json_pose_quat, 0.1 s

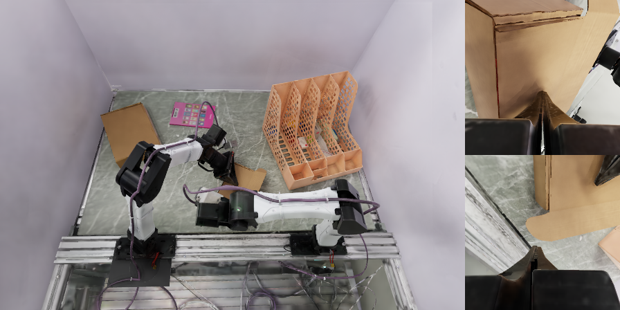R 77 0 135, 43 13 -89, 84 -43 34, 0. L 226 -12 65, -15 -70 -70, -13 -69 72, 0. Camera -183 45 949, 51 -5 -86, -2 -100 4
{"right": {"position": [0.077, 0.000, 0.135], "rotation": [0.065, 0.815, 0.532, 0.221], "gripper": 0.000}, "left": {"position": [0.226, -0.012, 0.065], "rotation": [0.386, 0.917, -0.090, -0.046], "gripper": 0.000}}

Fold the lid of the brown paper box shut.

{"right": {"position": [0.081, -0.007, 0.135], "rotation": [0.123, 0.807, 0.539, 0.207]}}
